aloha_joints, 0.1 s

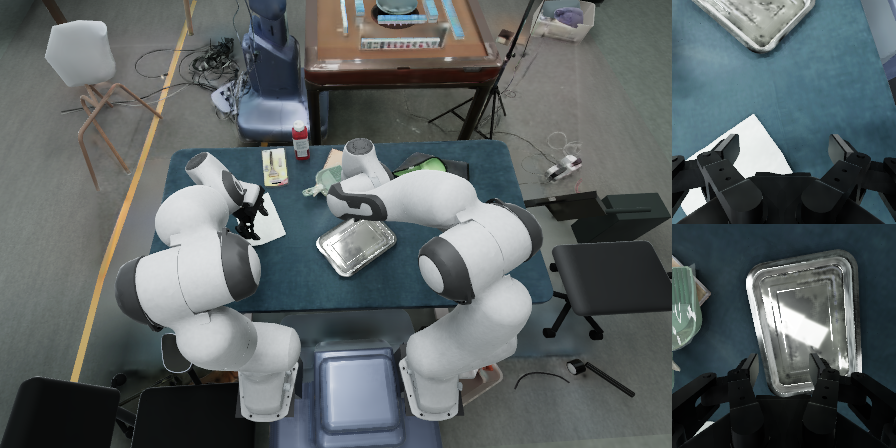R joints 13 6 14 -132 -1 138 44, 465 -18 160, 0 1 -100, -89 -46 0, 50. L joints -4 -6 17 -145 -22 128 85, 409 282 162, -8 -35 -93, -98 20 1, 85. Camera -157 41 1217, 48 0 -88, 0 -100 0
[-0.074, -0.106, 0.295, -2.534, -0.382, 2.233, 1.479, 1.00, 0.223, 0.099, 0.236, -2.309, -0.016, 2.405, 0.775, 0.58]

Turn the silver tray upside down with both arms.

[-0.076, 0.023, 0.311, -2.457, -0.475, 2.209, 1.600, 1.00, 0.244, 0.239, 0.235, -2.242, -0.081, 2.469, 0.777, 0.58]
